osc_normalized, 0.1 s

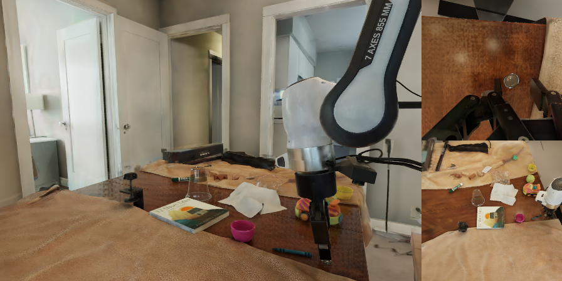R 292 36 30, -18 -1 -98, -20 98 2, 40. Camera 203 552 315, 59 -80 -12, -80 -59 -1

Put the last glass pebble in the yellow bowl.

[0.002, -0.002, -0.015, 0.000, 0.000, 0.000, 0.11]
